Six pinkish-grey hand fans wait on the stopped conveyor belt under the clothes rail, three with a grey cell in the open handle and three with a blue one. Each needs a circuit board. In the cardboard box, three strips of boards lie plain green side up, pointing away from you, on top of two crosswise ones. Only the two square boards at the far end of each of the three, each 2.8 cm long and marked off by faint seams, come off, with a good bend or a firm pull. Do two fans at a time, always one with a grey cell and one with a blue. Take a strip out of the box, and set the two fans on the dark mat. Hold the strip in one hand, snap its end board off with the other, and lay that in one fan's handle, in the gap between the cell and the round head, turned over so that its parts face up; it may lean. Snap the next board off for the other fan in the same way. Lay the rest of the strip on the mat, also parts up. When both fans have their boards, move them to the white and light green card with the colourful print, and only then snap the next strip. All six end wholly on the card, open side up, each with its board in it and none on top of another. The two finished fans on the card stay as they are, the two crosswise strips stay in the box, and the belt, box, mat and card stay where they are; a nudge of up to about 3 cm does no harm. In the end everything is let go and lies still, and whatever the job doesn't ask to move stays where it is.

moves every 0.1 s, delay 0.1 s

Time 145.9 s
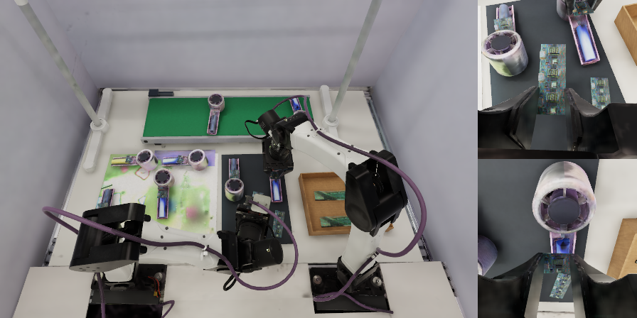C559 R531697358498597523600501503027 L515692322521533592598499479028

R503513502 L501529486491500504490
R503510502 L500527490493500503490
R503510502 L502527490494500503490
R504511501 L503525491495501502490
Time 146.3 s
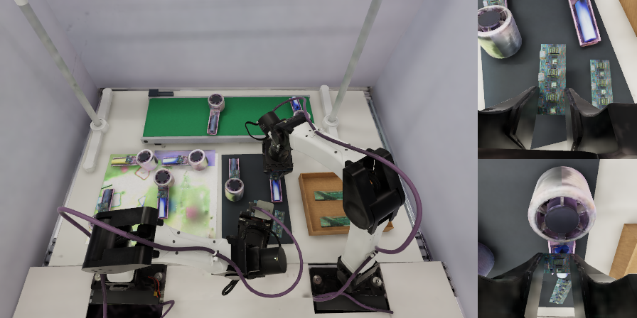C559 R531699359498597523600501503027 L515699319519539590598501479028

R504510500 L504521492495501502490
R504510500 L504519493496501501490
R504509499 L504518493496501501490
R504509500 L503519494496501502490
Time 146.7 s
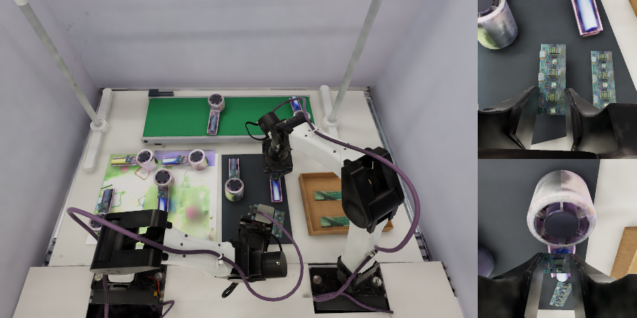C559 R531700360498597523600501502027 L516702317518540590598501480028

R504509500 L503519495496501501490
R504509500 L503516496496501501490
R504508499 L503514496497501501490
R504507499 L504512497497501501490
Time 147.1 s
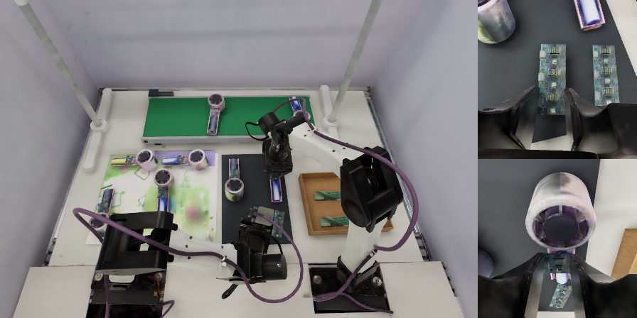C559 R531701360499597523600501502027 L516704317518541590598501480028

R504506499 L504511497497501501490
R504506498 L503511497497501501490
R504506498 L504510497497501500490
R503505498 L503508497497501500490
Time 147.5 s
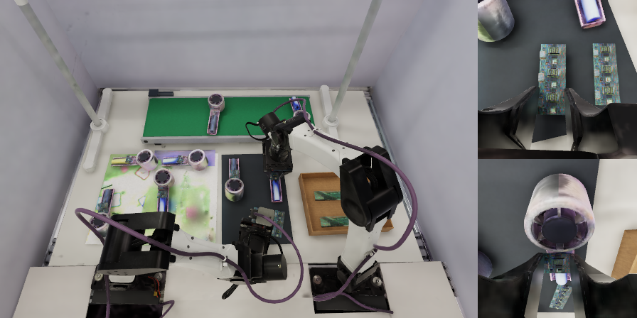C559 R532702360499598522600500502027 L516705317518542589598502480028

R502502499 L503505498
L502502499
hold
hold
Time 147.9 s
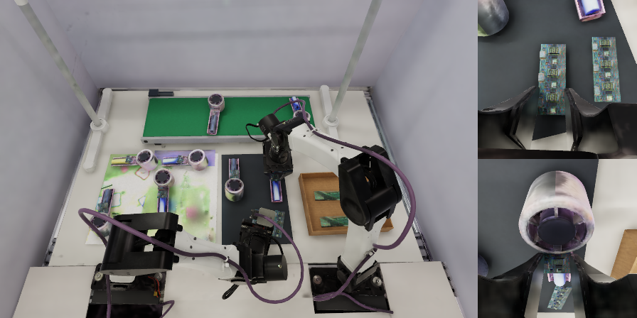C559 R532703360500598521600500502027 L517707316519543588598501479028

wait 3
L499502501
L499504501
L499506501
L498507501
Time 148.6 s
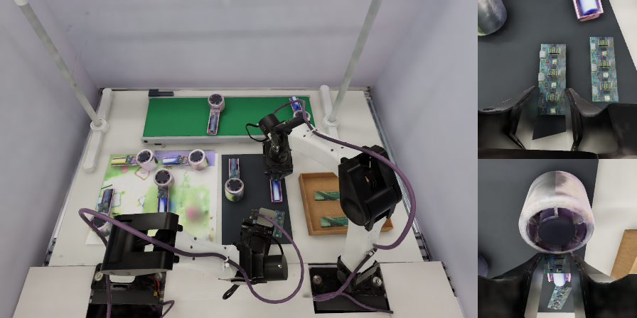C559 R532703360500598521600500502027 L517707316519544588598500479028

R500499501501500500514 L498506501501500501514
R500499501501500500505 L497504501501500501506
L496504501501500501505
L495503501
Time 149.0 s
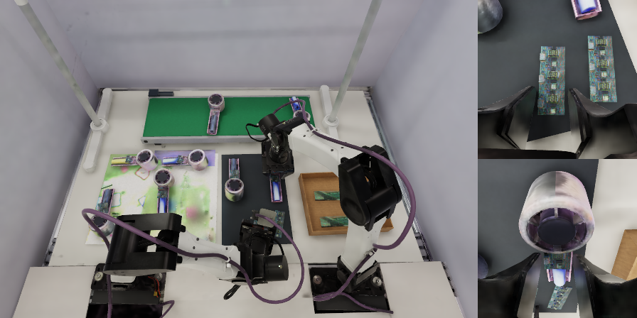C559 R532703360500598521600500502034 L518708316520543588598499479035

L494504501
L493504501500500503500
L493504501500500503500
R500499500500500500522 L494503501500500503517
